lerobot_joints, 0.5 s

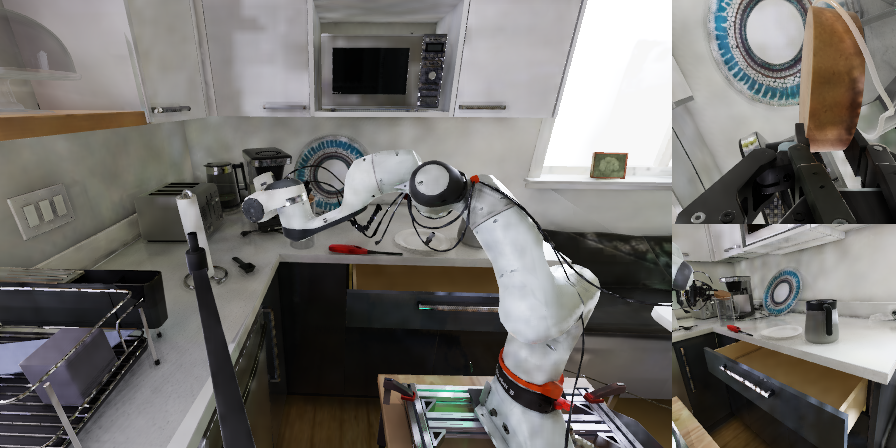R joints 35 48 44 -73 -117 96 39, 582 627 234, 98 -12 -14, -8 40 -91, 31. Camera -516 425 559, 92 2 -38, 3 -100 0
{"j1.pos": 34.9, "j2.pos": 47.7, "j3.pos": 43.8, "j4.pos": -72.5, "j5.pos": -117.1, "j6.pos": 96.3, "j7.pos": 39.2, "grip.pos": 36}

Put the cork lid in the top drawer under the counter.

{"j1.pos": 34.6, "j2.pos": 45.3, "j3.pos": 45.6, "j4.pos": -69.7, "j5.pos": -115.7, "j6.pos": 96.5, "j7.pos": 34.6, "grip.pos": 1}
